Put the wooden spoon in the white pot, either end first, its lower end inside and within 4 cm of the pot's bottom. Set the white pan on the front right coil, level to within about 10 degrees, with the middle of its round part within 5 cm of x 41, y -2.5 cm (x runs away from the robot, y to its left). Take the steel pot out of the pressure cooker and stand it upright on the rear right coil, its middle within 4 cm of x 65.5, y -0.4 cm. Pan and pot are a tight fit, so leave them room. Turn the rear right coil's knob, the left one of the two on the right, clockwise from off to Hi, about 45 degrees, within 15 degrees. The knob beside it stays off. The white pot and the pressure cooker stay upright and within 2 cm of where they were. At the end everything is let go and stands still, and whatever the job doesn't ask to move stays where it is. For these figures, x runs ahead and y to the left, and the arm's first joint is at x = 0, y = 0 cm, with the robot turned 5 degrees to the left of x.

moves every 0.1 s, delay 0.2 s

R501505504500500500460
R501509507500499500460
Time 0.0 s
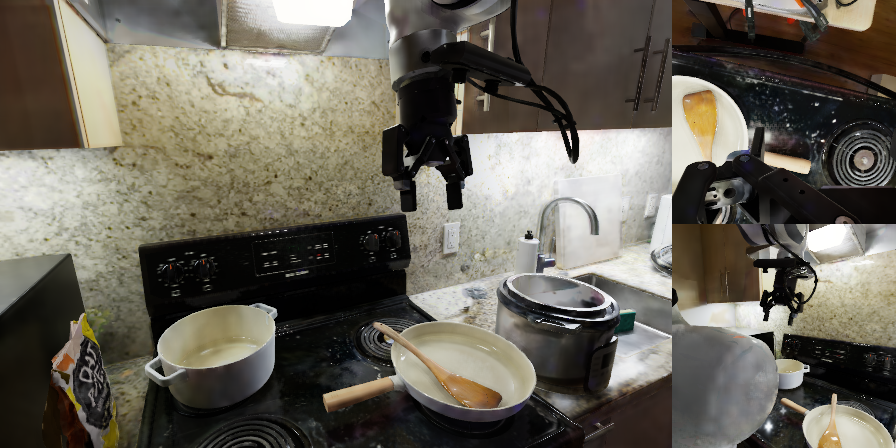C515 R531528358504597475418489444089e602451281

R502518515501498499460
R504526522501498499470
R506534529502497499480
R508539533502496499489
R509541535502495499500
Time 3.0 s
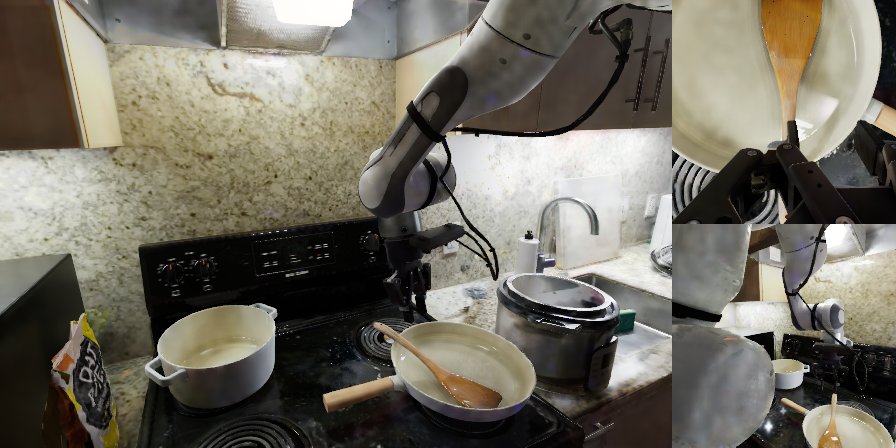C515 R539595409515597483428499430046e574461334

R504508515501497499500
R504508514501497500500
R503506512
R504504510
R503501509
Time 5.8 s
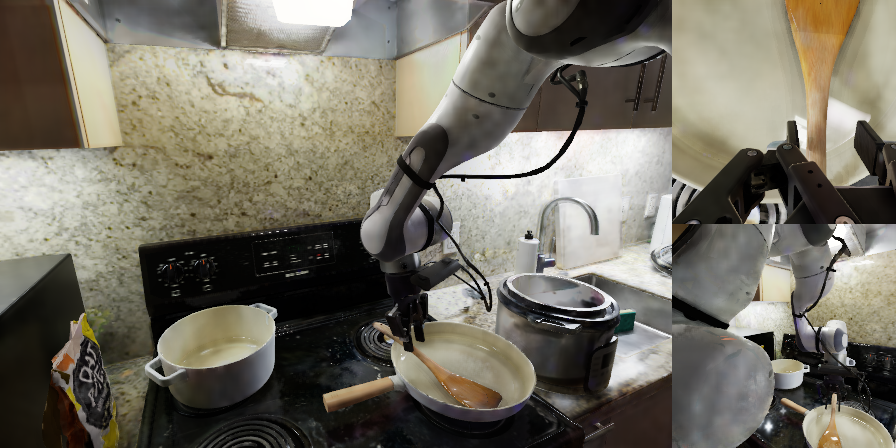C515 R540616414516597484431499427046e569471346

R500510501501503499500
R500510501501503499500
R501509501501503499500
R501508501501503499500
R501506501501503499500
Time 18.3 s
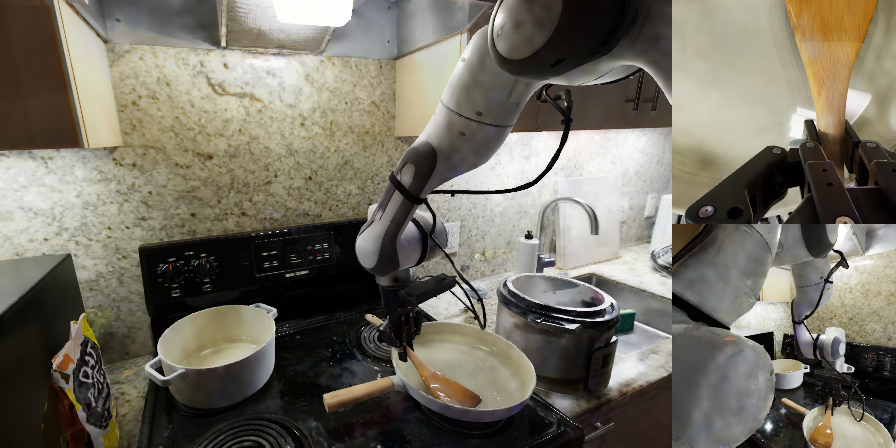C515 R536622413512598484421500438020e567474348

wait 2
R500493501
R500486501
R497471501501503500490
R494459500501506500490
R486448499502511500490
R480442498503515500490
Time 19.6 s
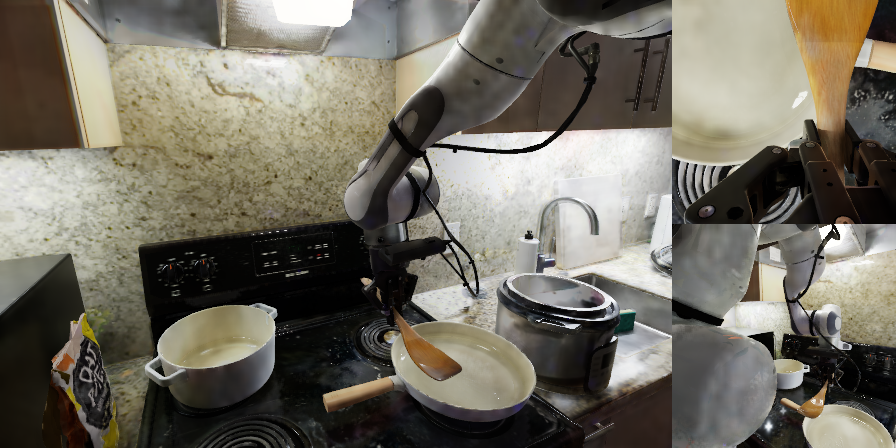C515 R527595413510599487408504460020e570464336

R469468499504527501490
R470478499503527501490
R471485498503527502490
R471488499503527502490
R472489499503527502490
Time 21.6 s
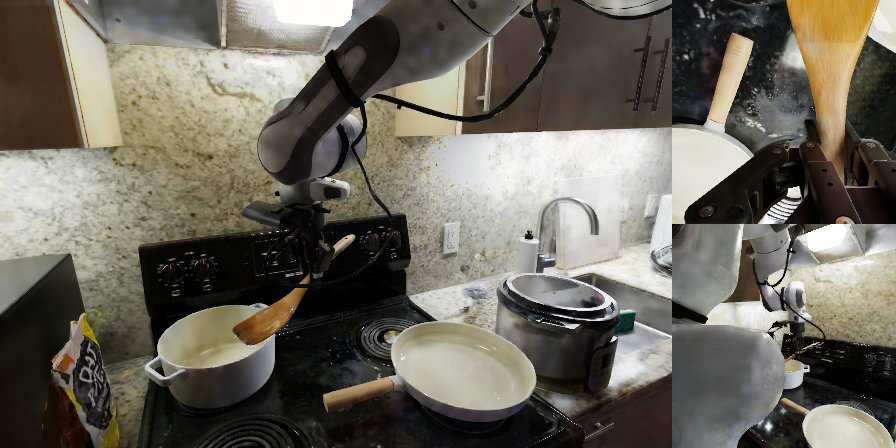C515 R483574408506600502441502581020e559465327

R453513518503523494490
R461513518503518495490
R466513517503515496490
R471512515502513496490
R475511514502511497490
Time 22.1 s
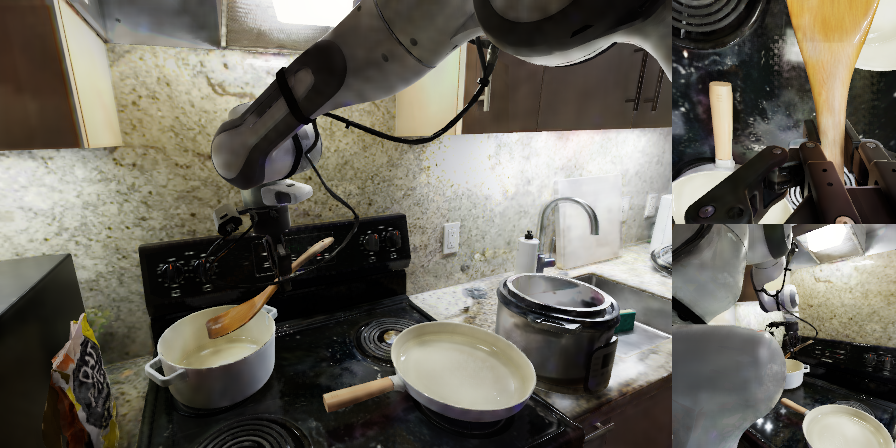C515 R469575410512599502465502594020e548474331

R477510512501509497490
R479510510501507498490
R481511509501506498490
R481511508501506499490
R482511508500506499490
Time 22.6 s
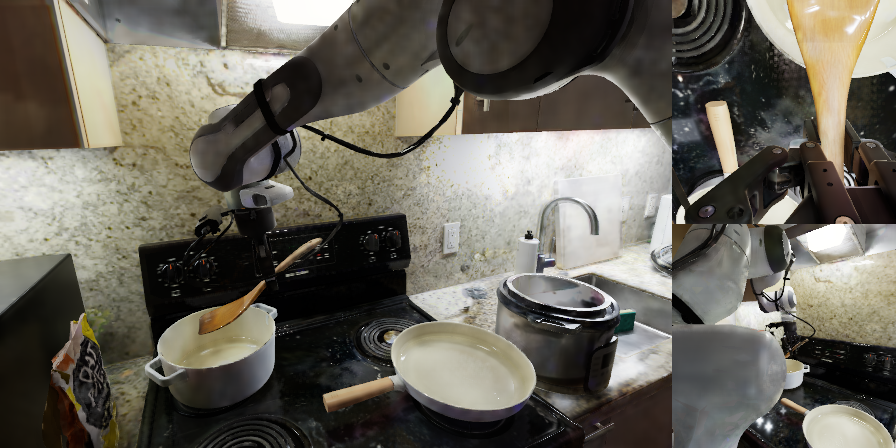C515 R463575412515599503477501597020e542480333

R483511507500505499490
R486511506500503499490
R488512505
R490511504
R492511504
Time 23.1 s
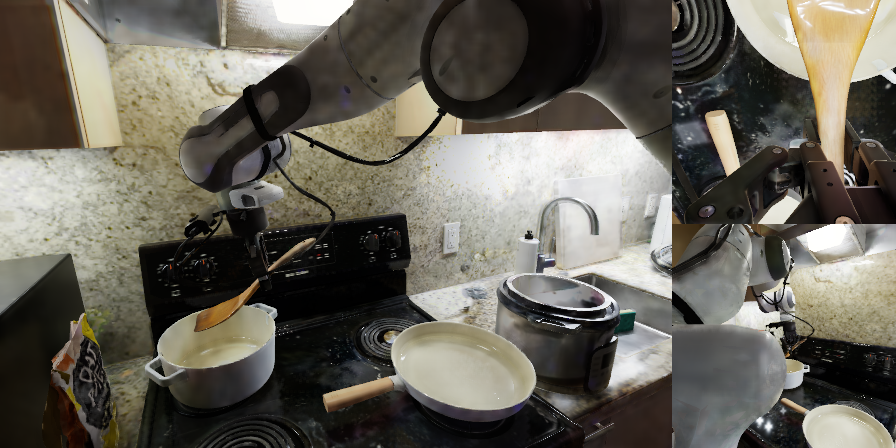C515 R461575413516599503482500598020e540484334

R493510503
R493510503
R493510503
R494507502
R495504501
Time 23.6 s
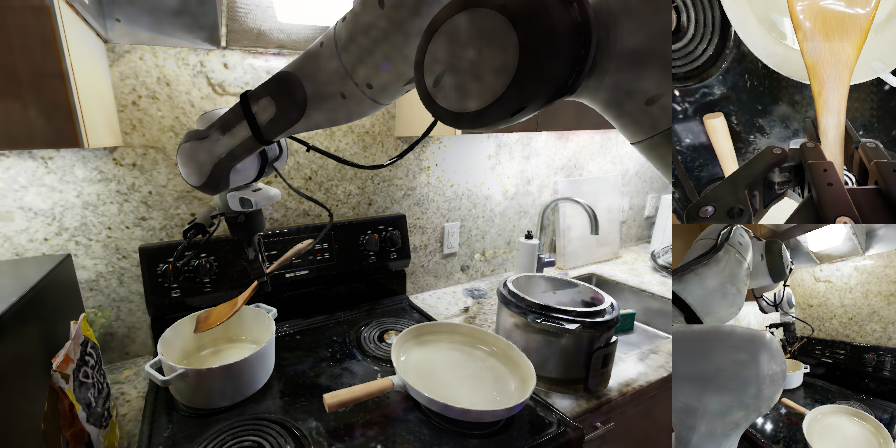C515 R460577413517598503483500598020e538486335

R497500500
R499498499
R501497499
R502498499
R502499499
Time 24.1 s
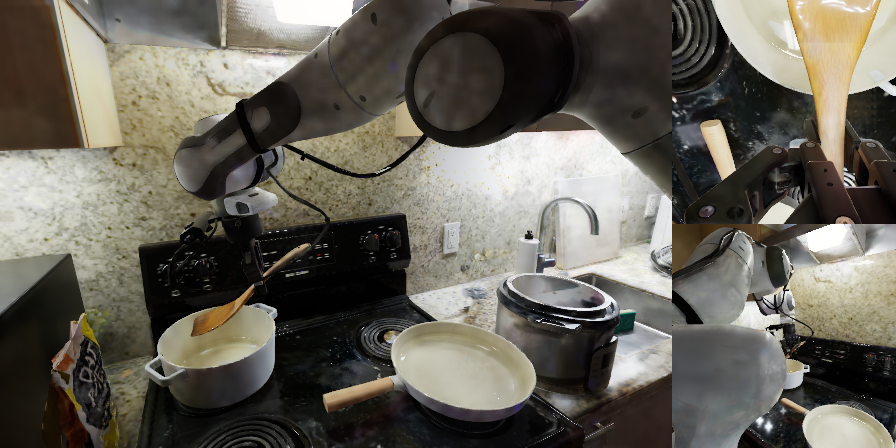C515 R458578414517599503483500599020e537488336

R502499498
R502499498
R502499498
R502499498
R502499498
R502499498
R502499498
R502499498
R502499498
R502499498
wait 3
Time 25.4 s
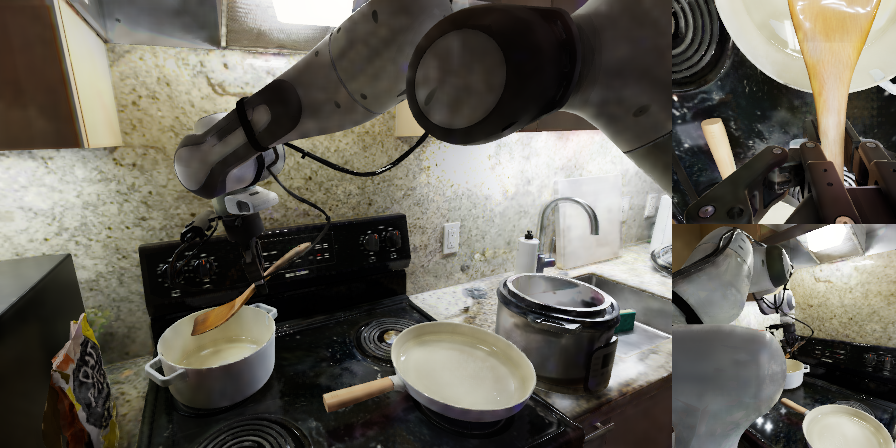C515 R459578414517599503483500598020e537488336

hold
R499501501
R499501501
R498501501
R496506503
R494511504
R488521506
R483531509
R477540513
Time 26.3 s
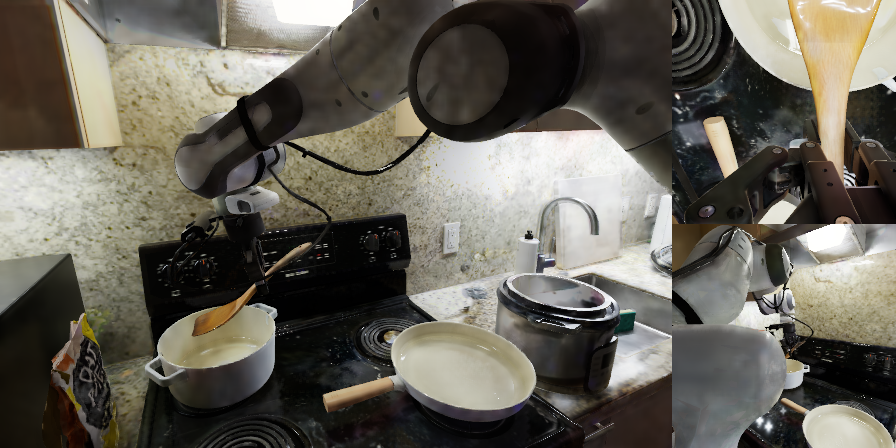C515 R459579413517599502483501598020e537489336

R473545516
R471548518
R471548518
R476536517
R480533515501502503490
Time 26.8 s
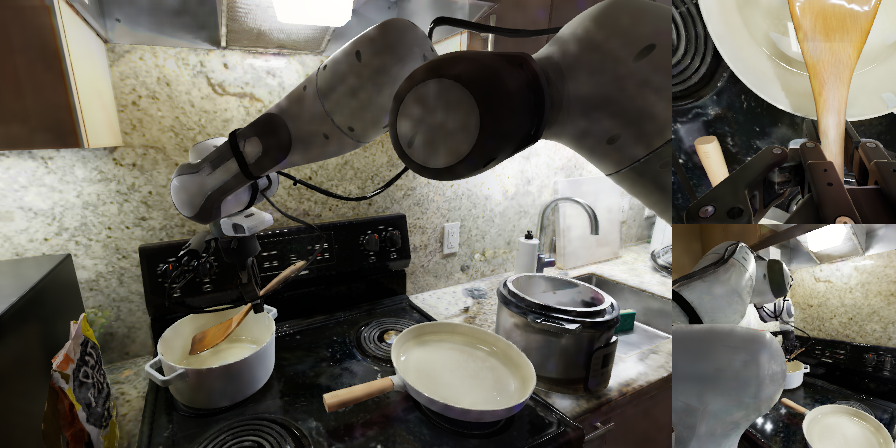C515 R454592414518598501482502598020e533498338

R484529513501502503490
R487527512501502503490
R488522510501502502490
R489520509501502502490
R490519508501502502490
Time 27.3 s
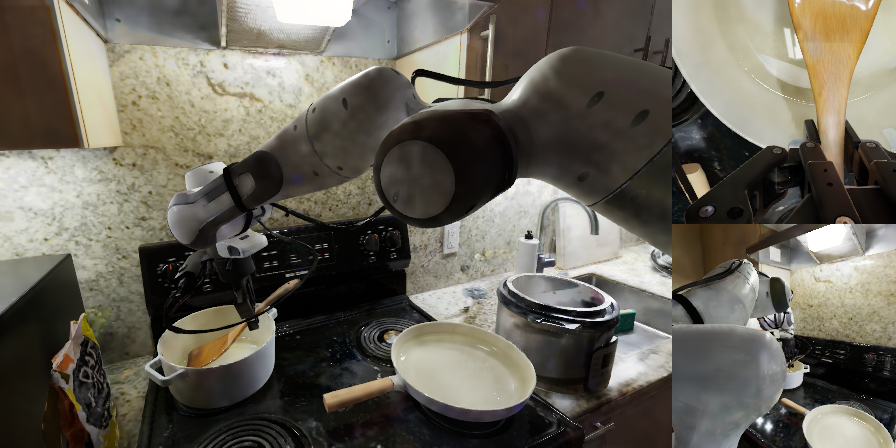C515 R451601416518598502481502598020e530507340

R491518508500503502490
R491518508500503502490
R491518508501503502490
R492517507501503502490
R492517506501503502490
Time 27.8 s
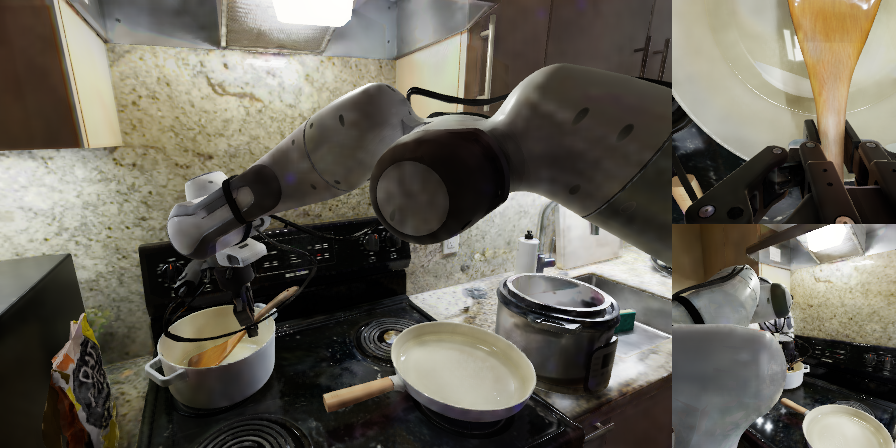C515 R450605416518598502481502598020e530511341

R492513507501503502490
R492511507501503502490
R493509507501503503490
R493508507501503502490
R494508506501503502490
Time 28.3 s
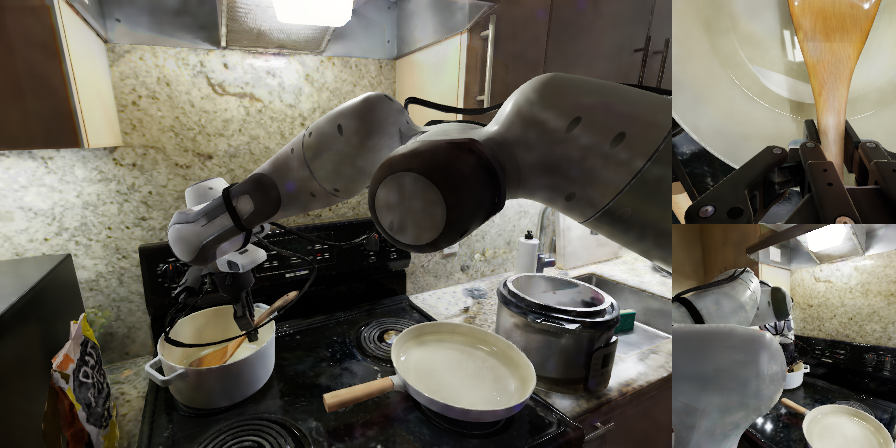C515 R450607416518598502481502598020e529513342

R494508506500503502490
R494507506500502502490
R494504505
R496500504
R497498501
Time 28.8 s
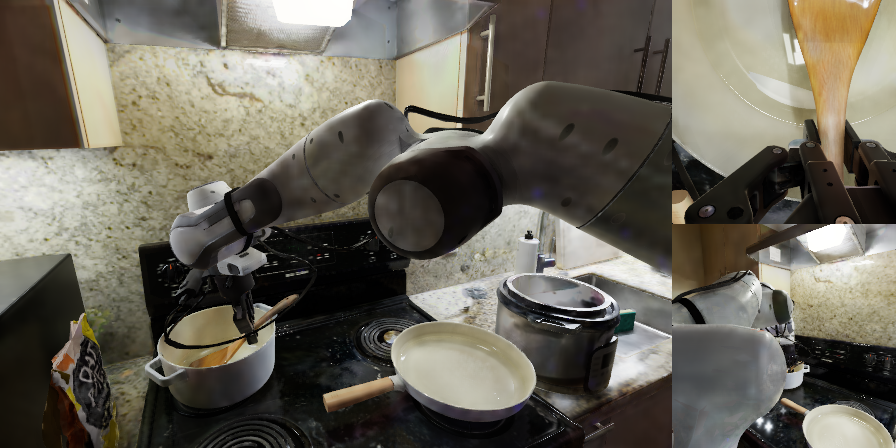C515 R449610417516599501483502598020e529515342

R498498499
R500498498
R502498498
R503499498
R503499498
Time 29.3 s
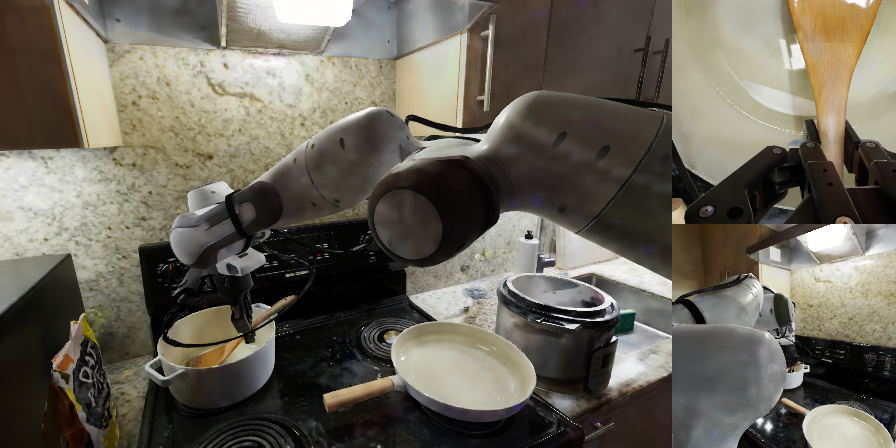C515 R448610418515599502483501599020e529517343

R503499498
R503499498
R503499498
R503499499
R502499499
R502499499
R501498499
R501498500
R501498500
R501498500
R501498500501500500520
R501498500501500500520
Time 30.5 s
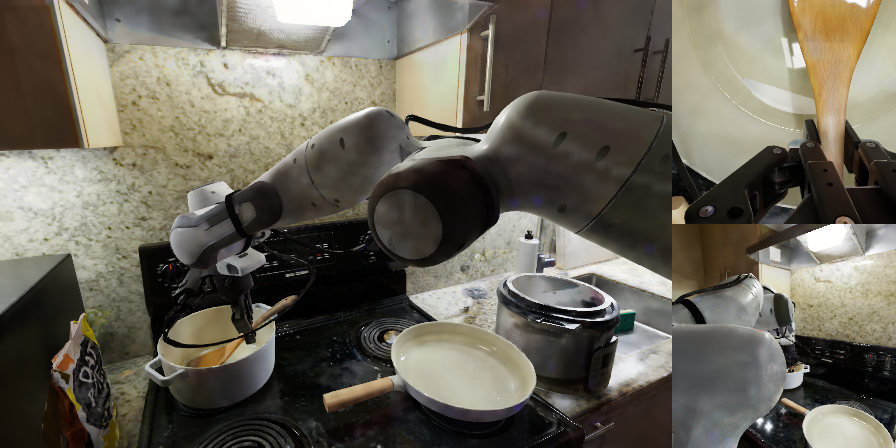C515 R448610418516599501483501599020e529517343

R501496500501500500520
R501495500501500500513
R501488500
R501481500
R503468500
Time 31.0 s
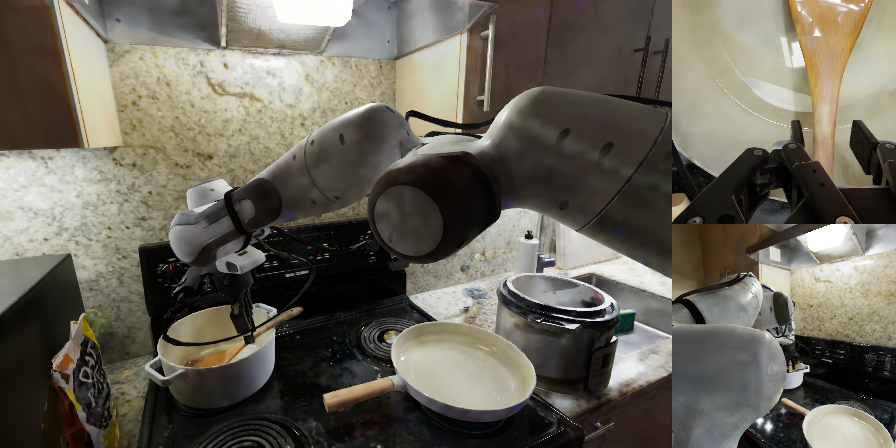C515 R448608418516599502483501599040e529515343

R505458499499499499500
R513457498498495499500
R520460498497492498500
R532472498496486498500
R541483497494483497500
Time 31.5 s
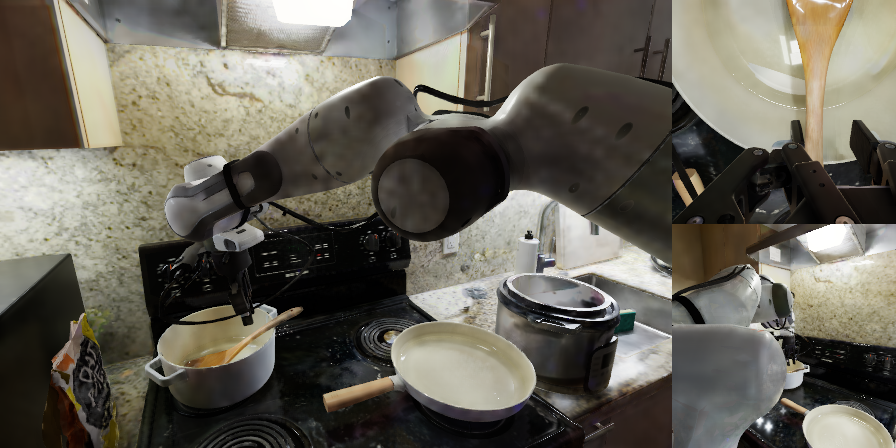C515 R449594418515599502481501598040e531507342

R548491497493480497500
R551495497493478498500
R551498498494477499500
R550501496494476500500
R548505495494476500500
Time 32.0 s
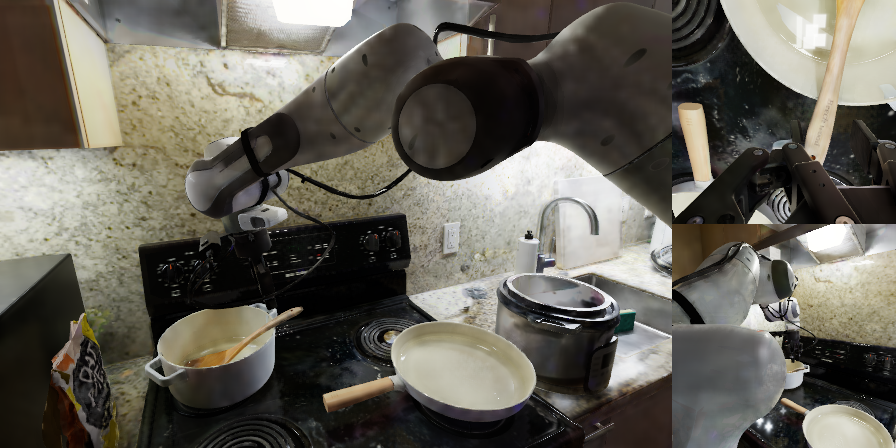C515 R465588418520598497461510591040e537494340

R546508494494476500500
R544510495494477500500
R543512497494477501500
R542512498495477501500
R542512500495477501500
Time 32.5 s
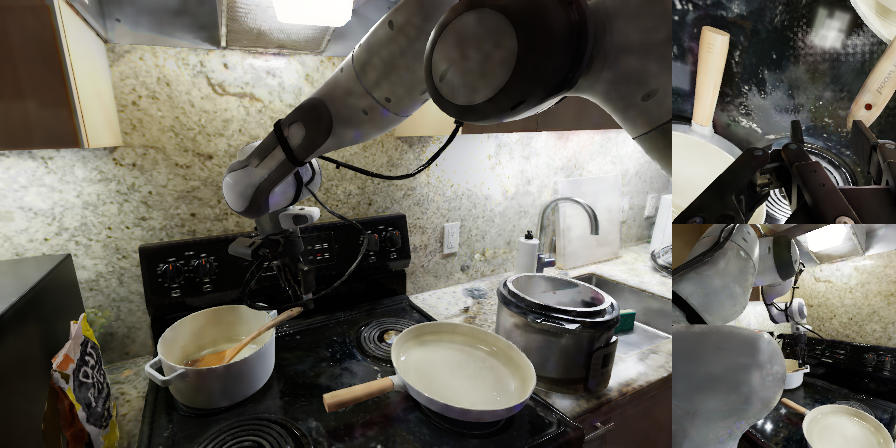C515 R483591416524597493439520577040e545483339

R542511500495477501500
R541511500495476501500
R540510501495476501500
R540510502495476501500
R538510503496477502500
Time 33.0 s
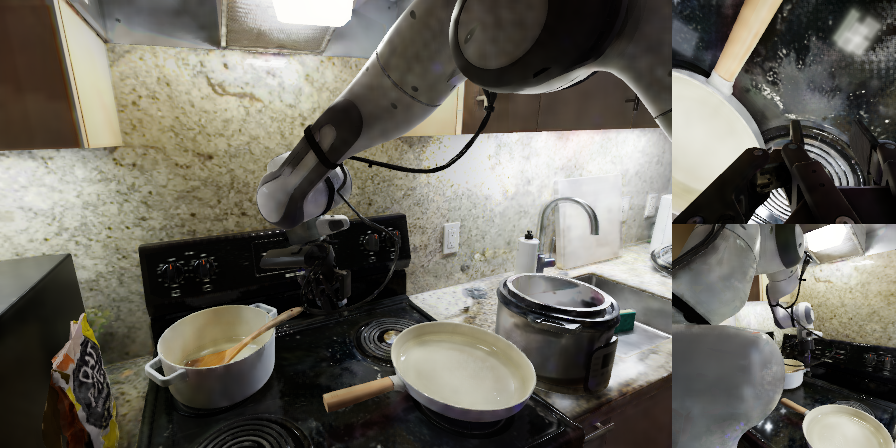C515 R500596415528596491422528556040e551477339

R534509503497479502500
R527507504498483502500
R521505504498485502500
R515503505499486502500
R512502507500488502500
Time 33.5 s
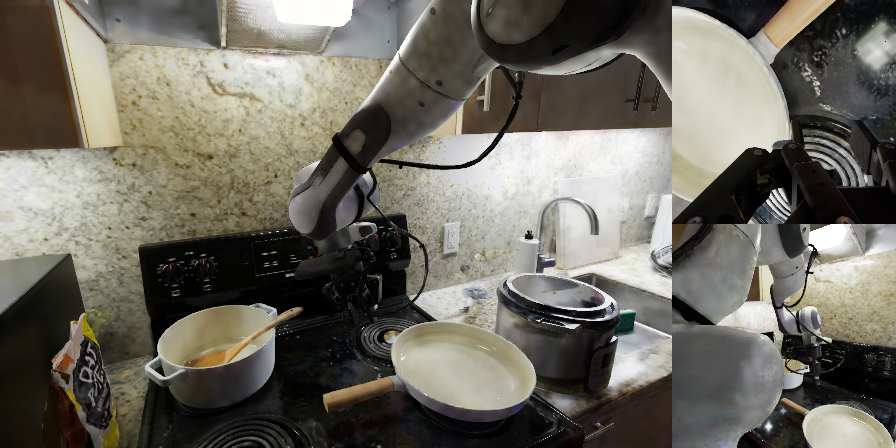C515 R515600413531595490413532536040e556473339

R509502508500489502500
R507502508501491502500
R502501509501493502500
R502501509501493502500
R502501510501493502500
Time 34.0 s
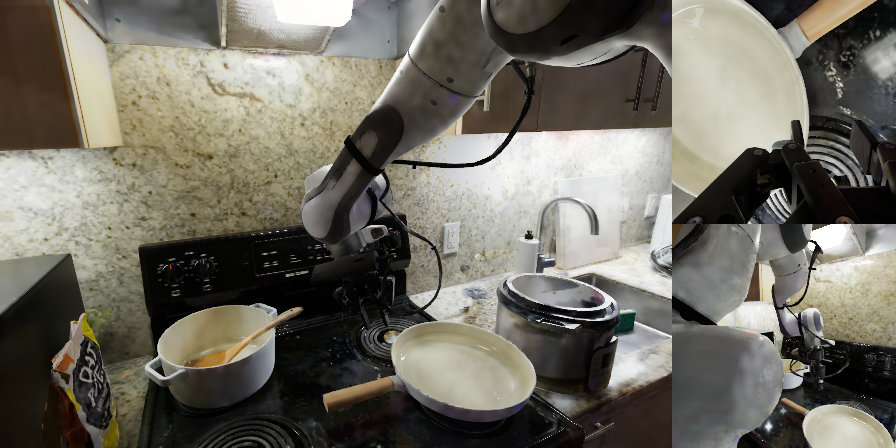C515 R520601412532594490410534527040e558471338

R503501511501492502500
R503501511502493502500
R501500511502494503500
R498499510502495503500
R496499511502496503500
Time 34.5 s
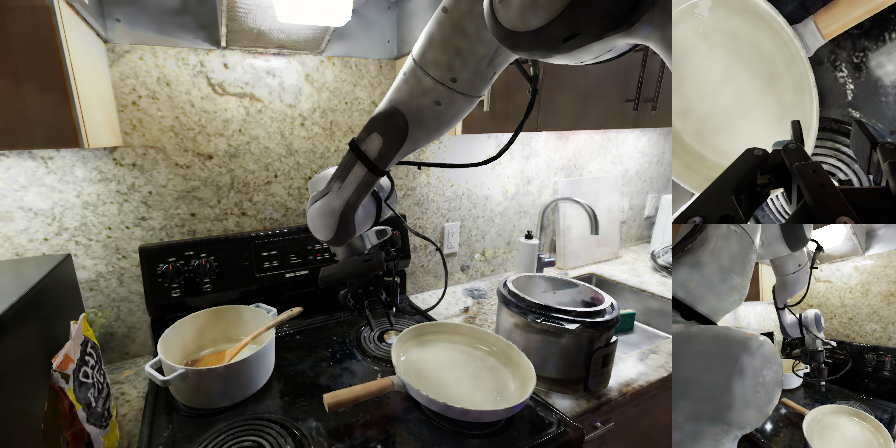C515 R523602412533594490409535522040e558471338

R495499511503497502500
R494499511503497502500
R494499511503497502500
R496499509502497502500
R498499507
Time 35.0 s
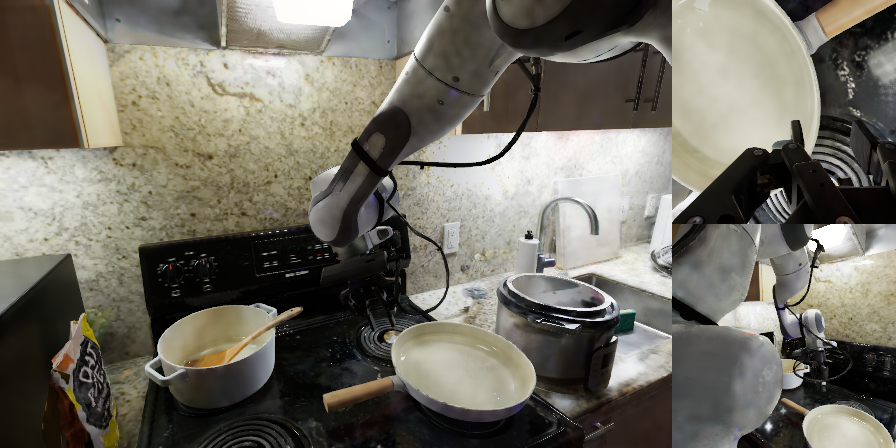C515 R522602413532594492408533521040e559471338

R499499504
R499500502
hold
hold
hold
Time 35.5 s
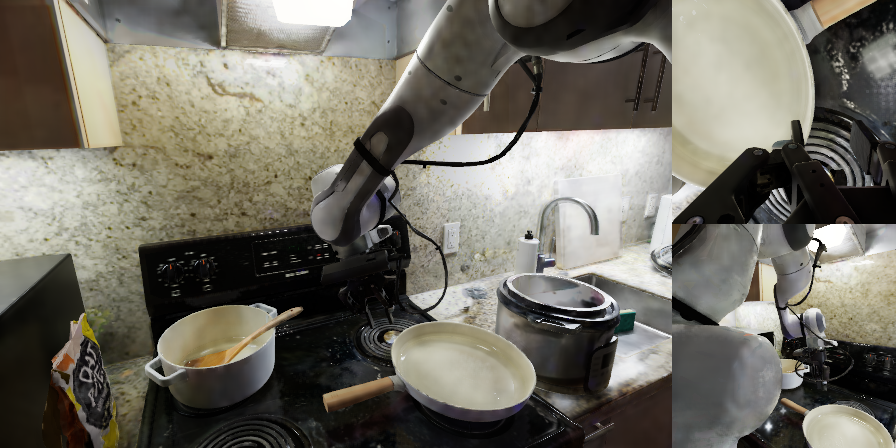C515 R522601415531595493407532520040e560471339

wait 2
R501505501
R503510501
R506521501
R509532500
R512541500
R514545500
R511535501
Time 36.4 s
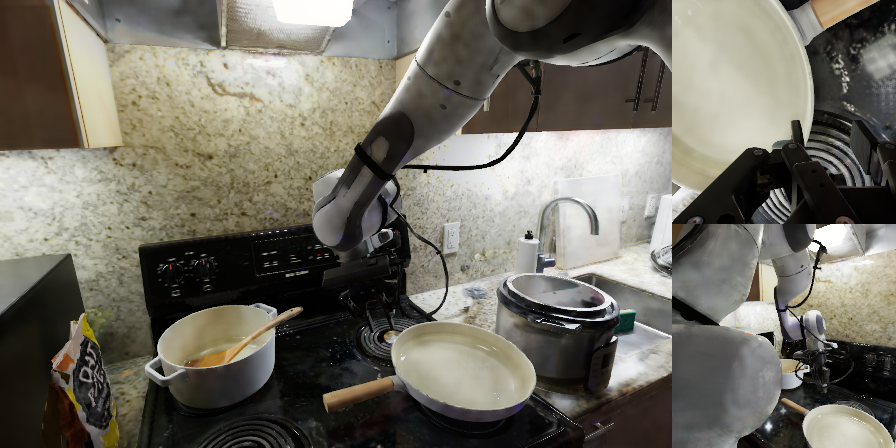C515 R523606414531595493407532519040e559472340

R510531501500501500500
R508526501
R508524501
R508522500
R507520500
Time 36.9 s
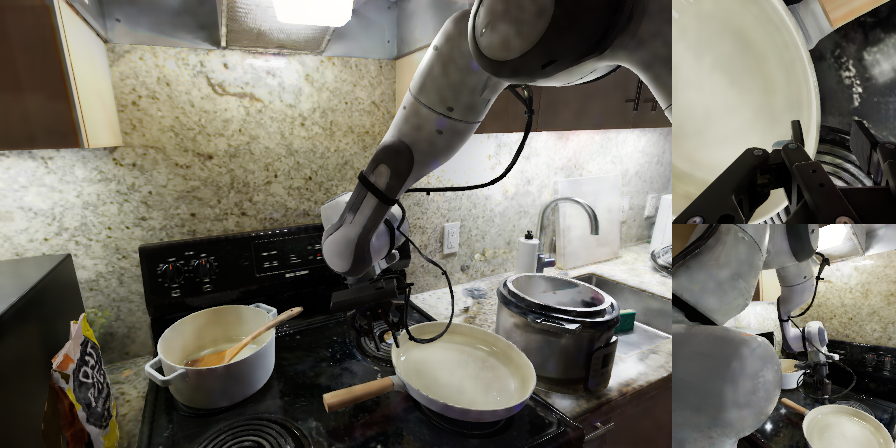C515 R526617414530595493407531519040e557476344

R507518500
R506516501
R506515501
R506514501
R506513501
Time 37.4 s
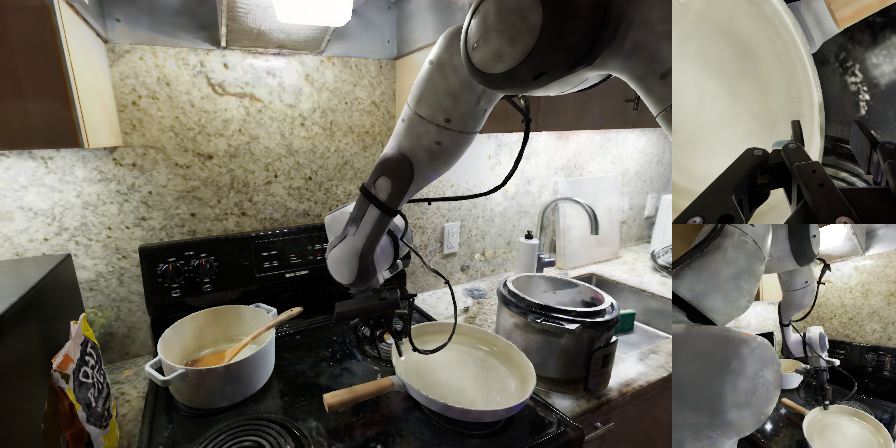C515 R527622414530595493407531519040e556478345

R506512501
R506511501501501499460
R505509501501501499460
R505508501501501499462
R504507501501501499472
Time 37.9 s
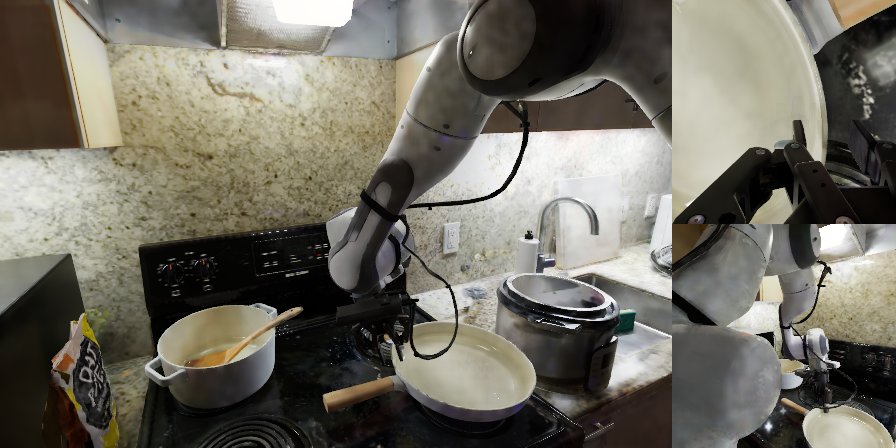C515 R528624414530595493407531519027e556479346

R504506501501501500482
R503506501501501500492
R503506500501501500494
R503506500501501500494
R503506500500501499494
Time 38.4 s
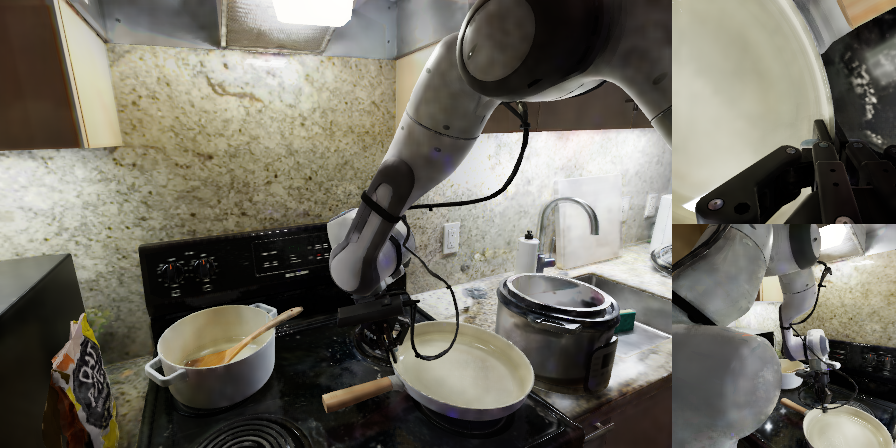C515 R528624414530595493407531519006e556479346

R503505500
R503505500
R503505500
R502500500
R502494500500501498494
R501484498500501496494
R501473497499501494494
R502468488499501494494
R503464480499501494494
R504466468499501495494
R508467459499501495494
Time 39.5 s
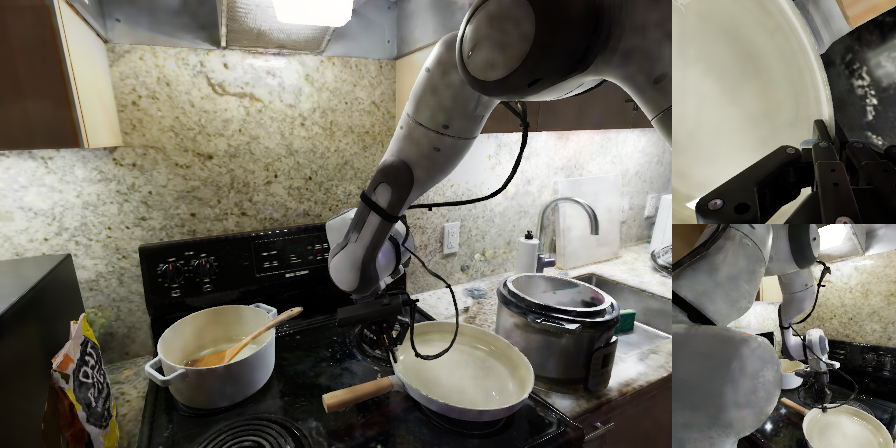C515 R528623413532595493407532519006e556478345

R509469465499501495494
R510474468500501496494
R509478472500501497494
R508479480
R506485486
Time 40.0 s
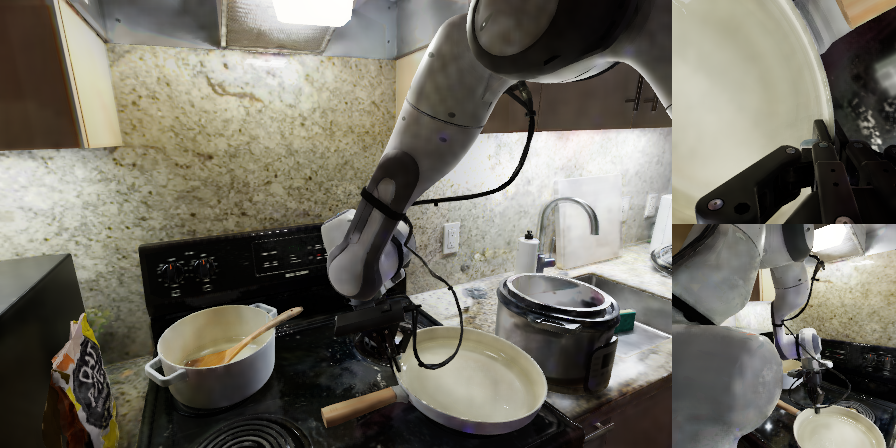C515 R529622402534594492408535519006e556475341

R504488492
R502490495
R501489497
R501490498502501499494
R500492499
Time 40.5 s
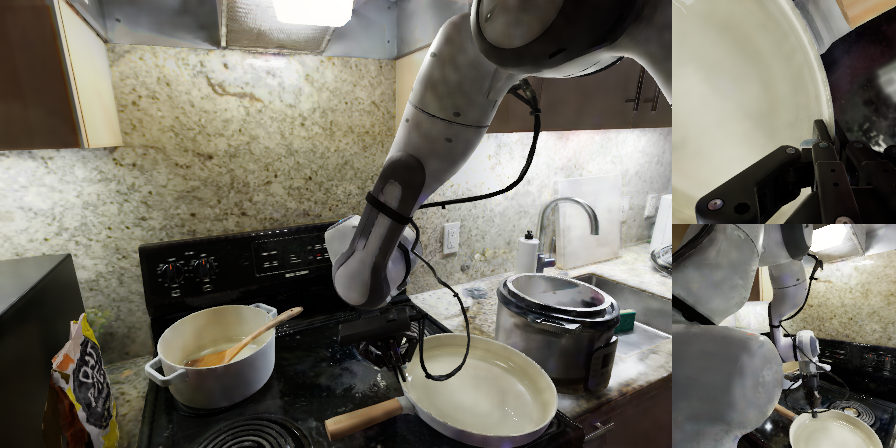C515 R530624398534594491408535519006e556474340

R500494499
R500497499501500500494
R500499499
R500501499501500502494
hold
hold
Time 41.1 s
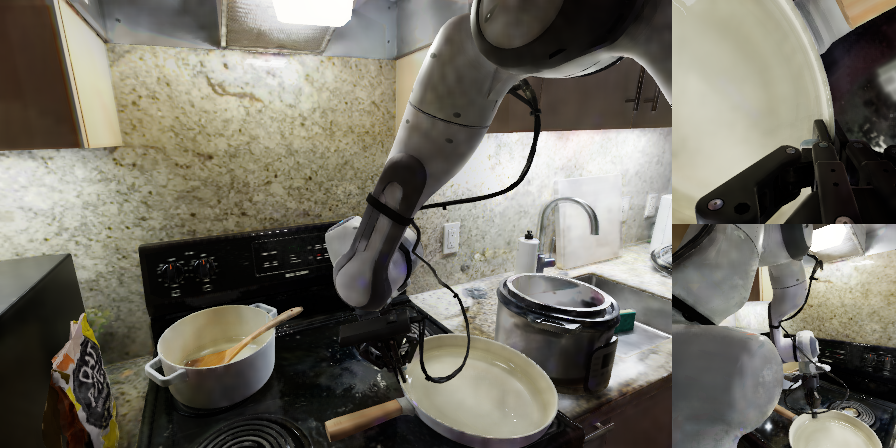C515 R530624399533594492408534519006e556474340

R501499498
R501499498
R501499498
R501499498
R501499498
R501499498
R501498498500500500539
R501498498500500500539
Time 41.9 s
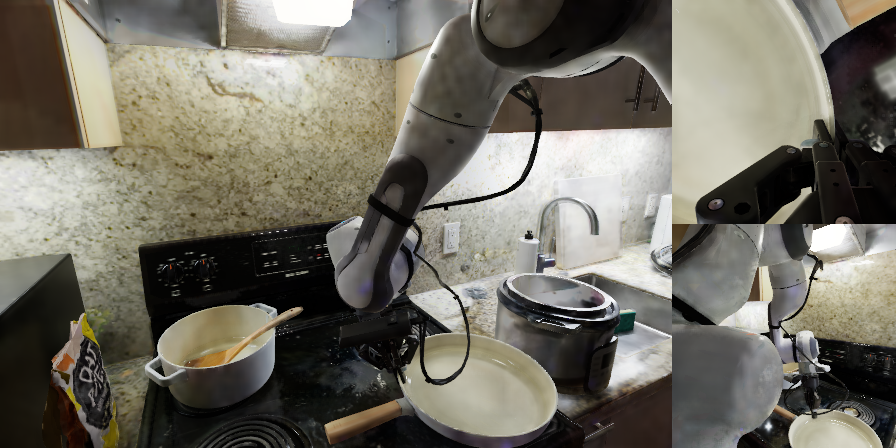C515 R530625399533594493408533519005e556474340

R500496499500500500538
R499493500501500500528
R496483502501500500519
R494474502501500500510
R498458505500498501500
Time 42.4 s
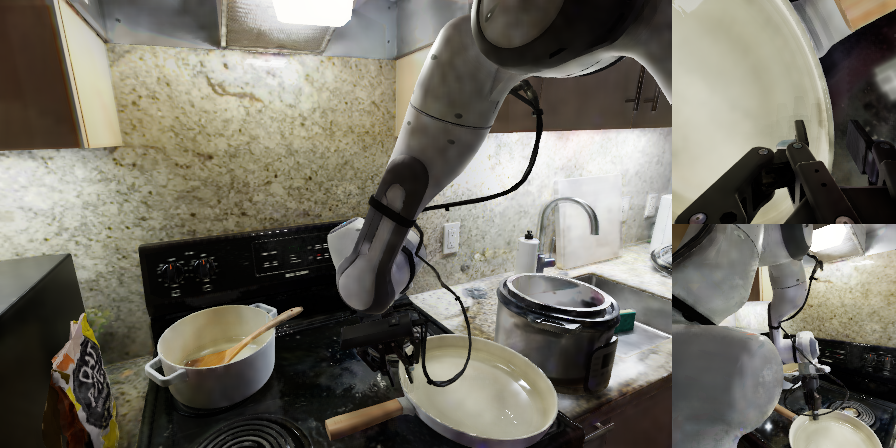C515 R530625398532594493408533519044e557473339

R503445506500496502500
R518435507499493503500
R532430507498490504500
R545429507497488505500
R552429506497487506500
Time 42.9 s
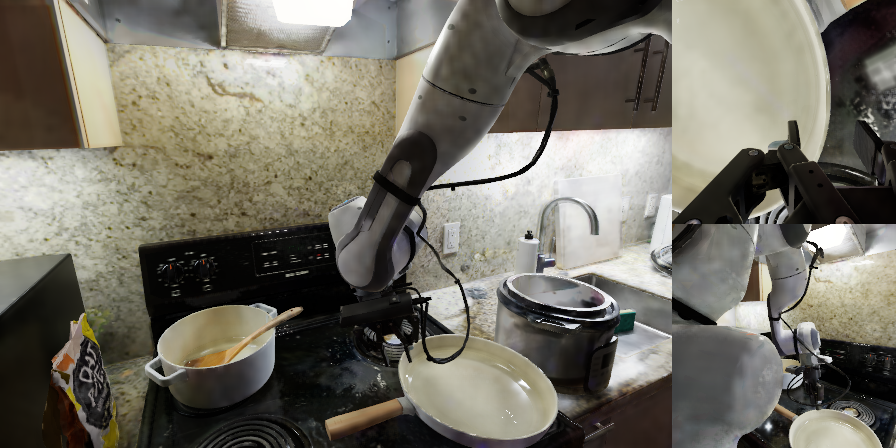C515 R531611403529596496406529515045e563467335

R555430505497486507500
R555430504497485507500
R552437502497486507500
R549444501497486507500
R545457501497488507500
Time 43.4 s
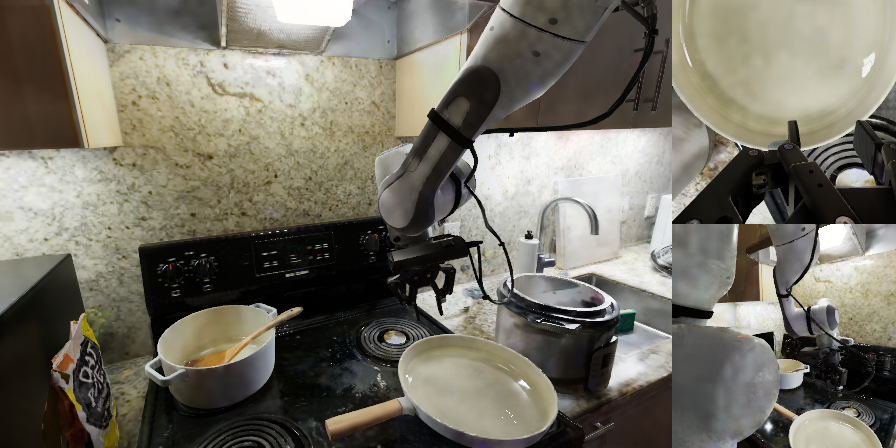C515 R551589410521598500402521499045e579456324

R542468501497489507500
R541478502497491506500
R540484503497491506500
R539487505497491506500
R538488508498491507500
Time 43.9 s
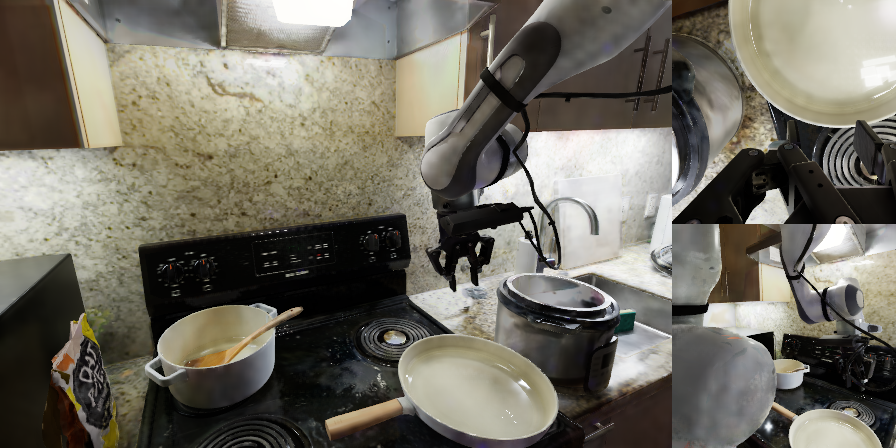C515 R569579413516599501402516486045e589452316

R537488510499491507500
R538488511499491508500
R537487512499492507500
R537487513500492507500
R535486515500492507500
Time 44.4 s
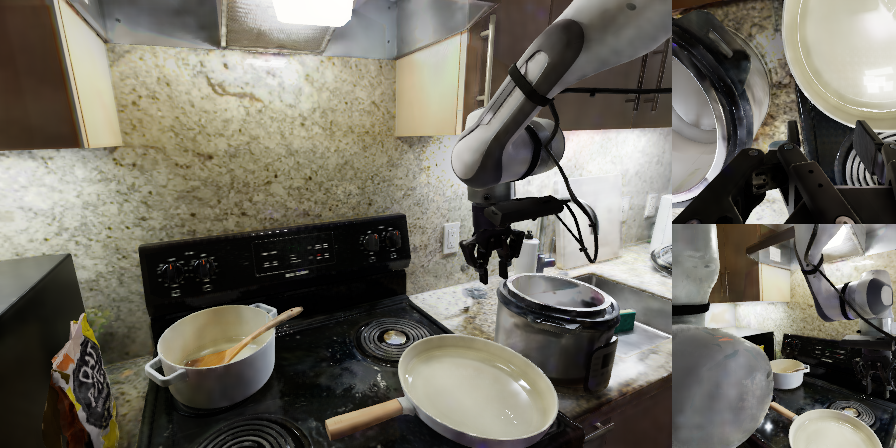C515 R586578417511599500403510476045e592451316

R531486515500492507500
R523487514500493506500
R518488514500494505500
R514490513500495504500
R512491512499496504500
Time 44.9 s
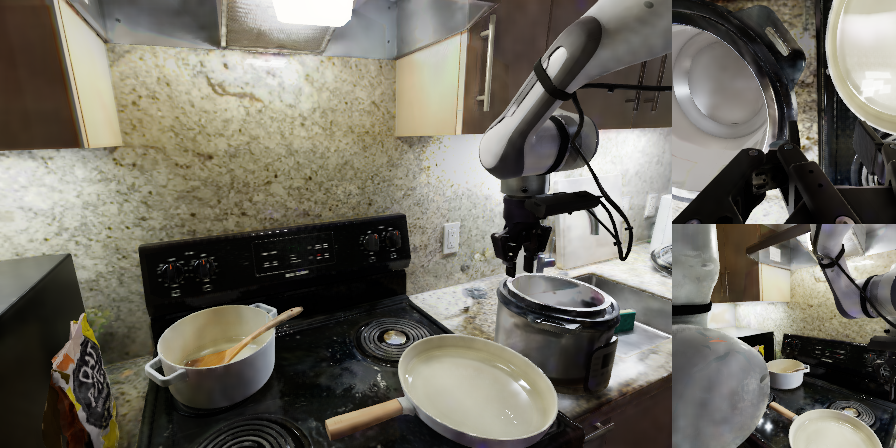C515 R599576420505600501405505469045e595451316

R510492512499496503500
R509493511499497503500
R505494510499497503500
R504494510498498503500
R504494510498498503500
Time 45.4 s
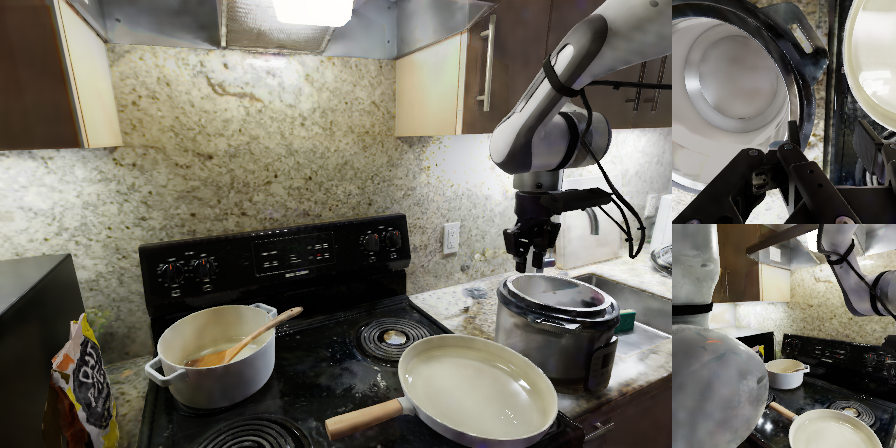C515 R604575421503600502406504465045e596452316

R506494510498498503500
R506494509498498503500
R503494508498498502500
R500494506498498502500
R497493506498498502500
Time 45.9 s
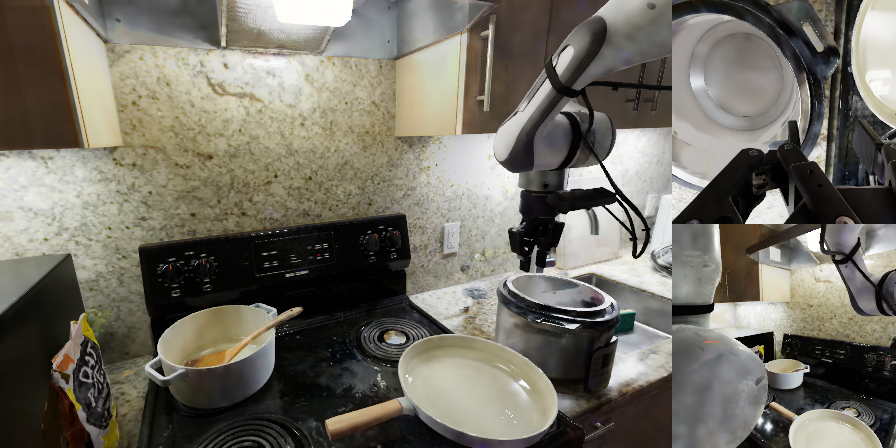C515 R607575423502600502407503464045e596452317

R497493505498499502500
R497493505498499502500
R497494505
R498497504
R499499502
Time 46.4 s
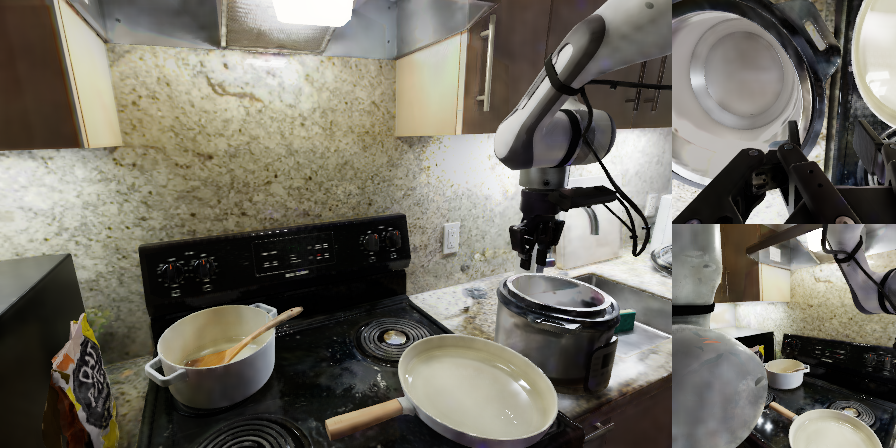C515 R607573424501600501407501463045e596452318

hold
hold
hold
hold
hold
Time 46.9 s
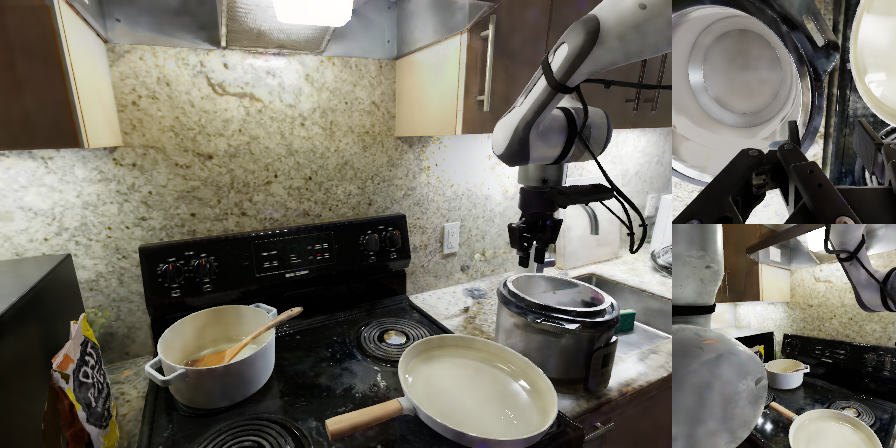C515 R607573424501600500407501463045e595452319

hold
R500506500
R500512501
R501523502
R502533504
R503540505
R503542505
R503536504
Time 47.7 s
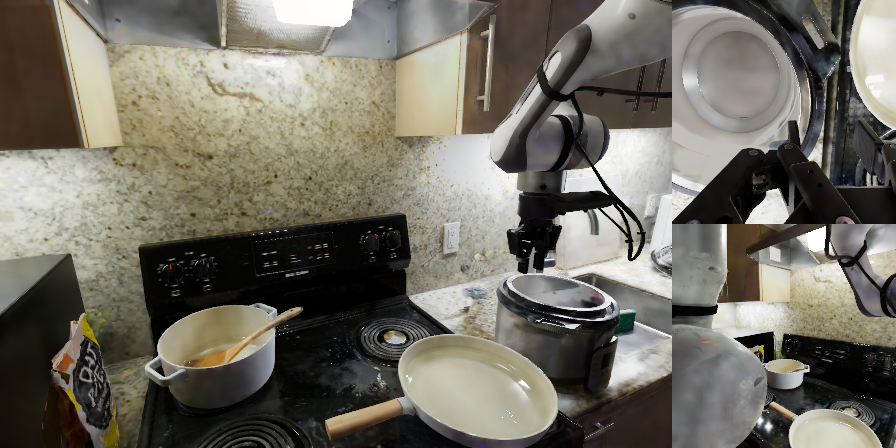C515 R607579424500600498407499463045e594454323

R502529503
R502523503
R501518502
R501515502
R501513501
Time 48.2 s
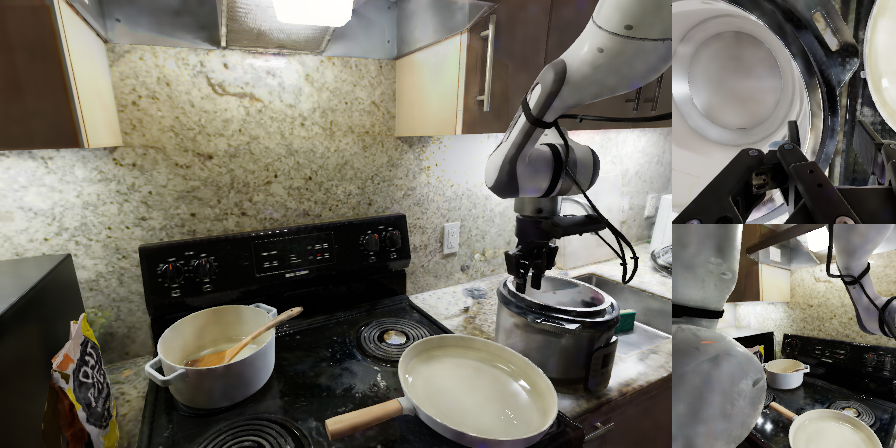C515 R607590425500600498407499463045e592457330

R501512501
R501509500
R501507500
R501505500
R501504500503500500478
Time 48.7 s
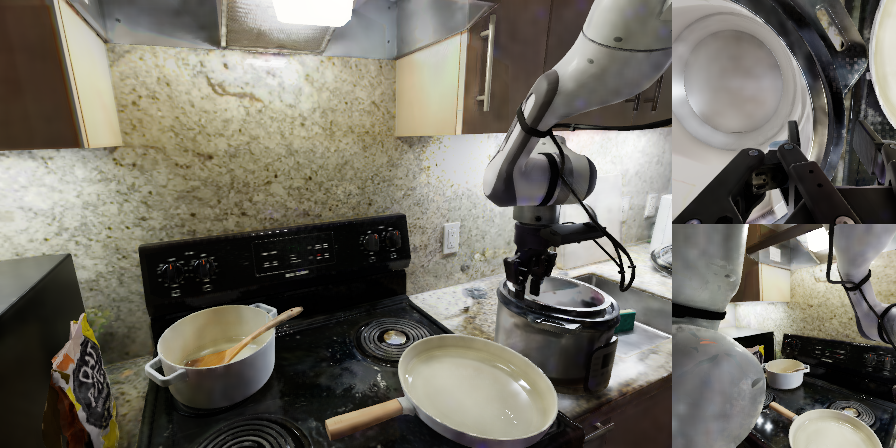C515 R607594425500600498407499463045e591458333

R501503500503500500478
R501503500503500500481
R501503500503499500491
R501504500
R501504499
